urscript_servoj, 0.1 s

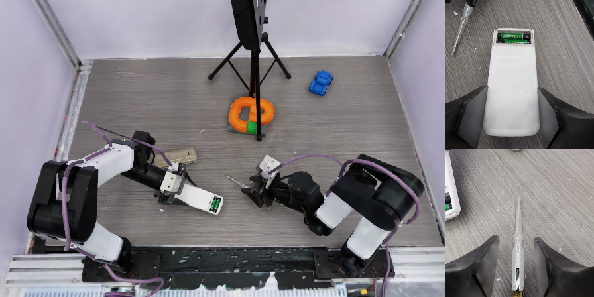R joints 45 97 9 72 -11 -3, 220 -41 44, 53 81 -26, 84 -55 0, 40. L joints -12 88 42 -48 61 106, 185 127 65, -23 -85 -47, -93 34 -16, 54. Camera -177 12 958, 49 2 -87, -1 -100 -3
servoj([0.7823, 1.6856, 0.1513, 1.2620, -0.1960, -0.0588]) # right
rq_move(139) # right
servoj([-0.2135, 1.5371, 0.7258, -0.8356, 1.0726, 1.8516]) # left
rq_move(96) # left

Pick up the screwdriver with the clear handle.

rq_move(142) # right
rq_move(152) # left
